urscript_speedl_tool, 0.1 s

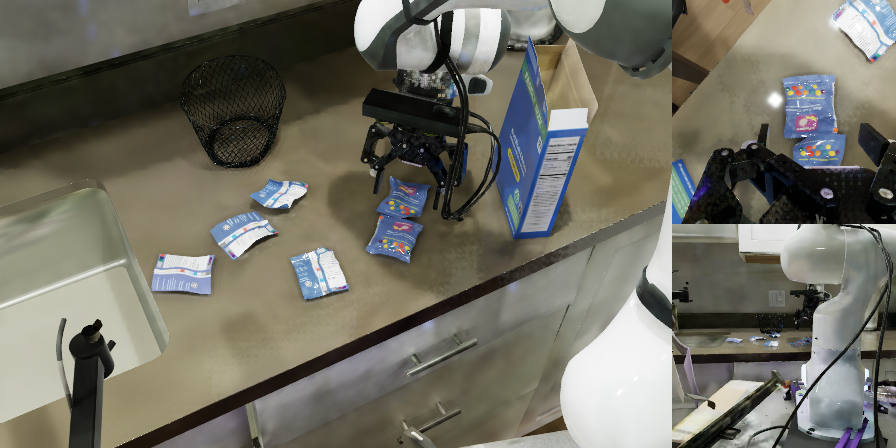R 105 763 740, -12 93 -35, -93 2 38, 88. Camera 824, 0 74 67, 100 0 0

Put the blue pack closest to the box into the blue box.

speedl(in_tool([-0.003, -0.002, 0.004, 0.00, 0.02, 0.01]), a=5)
rq_move(1)
